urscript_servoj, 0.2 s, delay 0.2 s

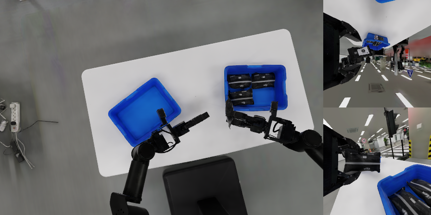R joints -7 -51 29 -100 -144 30 -12, 429 -97 184, 45 81 -37, -40 -19 -90, 65. L joints -33 38 -48 -75 122 47 -16, 457 2 198, 29 -95 -13, 6 -12 99, 88. Camera 459 209 1233, 7 -1 -100, -21 -98 0
servoj([-0.1245, -0.8985, 0.5054, -1.7368, -2.5084, 0.5230, -0.2073]) # right
rq_move(95) # right
servoj([-0.5697, 0.6577, -0.8340, -1.3109, 2.1219, 0.8167, -0.2772]) # left
rq_move(38) # left

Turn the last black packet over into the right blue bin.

servoj([-0.0445, -0.9711, 0.4346, -1.9541, -2.6357, 0.1746, -0.4915]) # right
rq_move(137) # right
servoj([-0.5469, 0.6963, -0.8192, -1.4771, 2.1066, 0.7121, -0.0897]) # left
rq_move(51) # left
